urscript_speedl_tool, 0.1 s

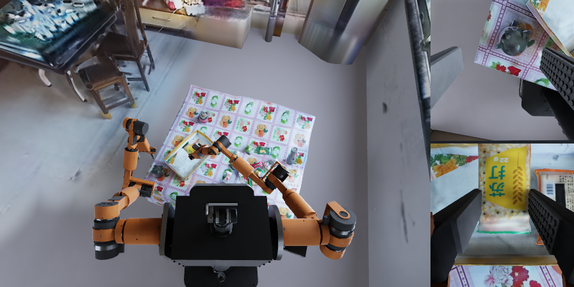R -161 1329 689, -41 82 39, 69 0 72, 43. L -402 1208 599, -1 100 -2, 100 1 0, 72. Camera 1418, -2 87 49, 100 2 0

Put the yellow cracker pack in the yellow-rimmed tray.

speedl(in_tool([-0.028, 0.004, 0.045, 0.00, 0.00, 0.00]), a=5) # right
rq_move(114) # right
speedl(in_tool([0.000, 0.000, 0.000, 0.00, 0.00, 0.00]), a=5) # left
rq_move(2) # left
